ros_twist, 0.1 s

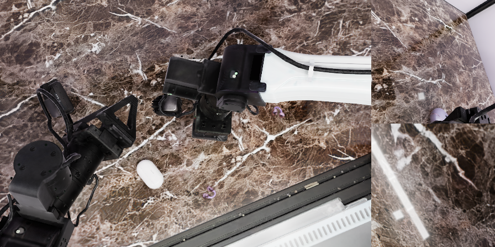R 241 2 61, -2 17 -98, 89 -44 -10, 68. L 293 148 186, 61 -68 -40, -22 -63 74, 82. Camera 124 88 753, 17 -7 -98, -38 -93 0

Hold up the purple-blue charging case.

right_twist: {linear: {x: 0.038, y: -0.089, z: 0.007}, angular: {x: -0.19, y: 0.03, z: -0.60}}
right_gripper: {position: 0.067}
left_twist: {linear: {x: -0.075, y: -0.072, z: 0.013}, angular: {x: 0.08, y: -0.50, z: -0.42}}
left_gripper: {position: 0.083}
